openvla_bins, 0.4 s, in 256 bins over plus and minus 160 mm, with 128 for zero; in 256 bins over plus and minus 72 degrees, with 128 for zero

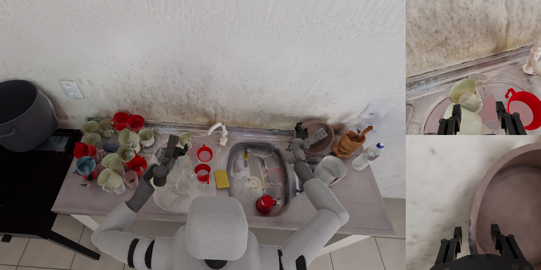R 553 -45 1330, 44 -58 68, 65 73 20, 41. L -113 48 1239, 29 -50 81, 95 28 -17, 49. Camera 1316, 2 -57 -82

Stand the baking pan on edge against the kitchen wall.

124 132 123 128 128 128 148 128 128 128 128 128 128 176
